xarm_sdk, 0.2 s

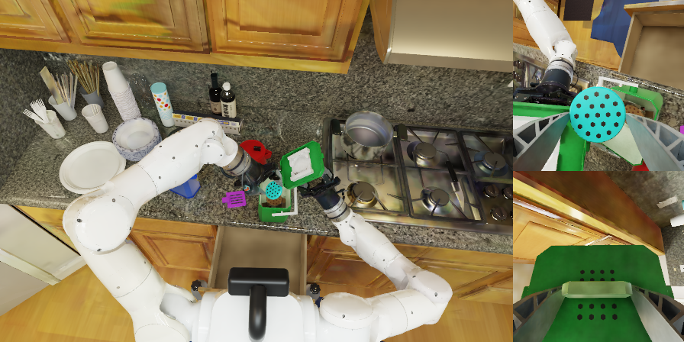R 479 -145 265, 47 63 62, 2 69 -72, 64. L 397 -39 260, 0 -60 -80, -13 79 -60, 59. Camera -104 6 1113, 55 1 -83, 3 -100 1
right.set_servo_cartesian([479.1, -145.2, 265.1, -49.5, 18.2, -21.4])
right.set_gripper_position(696)
left.set_servo_cartesian([396.7, -38.7, 259.7, -143.3, -4.4, -173.8])
left.set_gripper_position(643)

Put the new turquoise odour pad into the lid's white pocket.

right.set_servo_cartesian([479.0, -145.4, 265.0, -49.6, 18.1, -21.3])
right.set_gripper_position(246)
left.set_servo_cartesian([418.3, -50.1, 287.6, -140.1, -3.0, -175.5])
left.set_gripper_position(198)
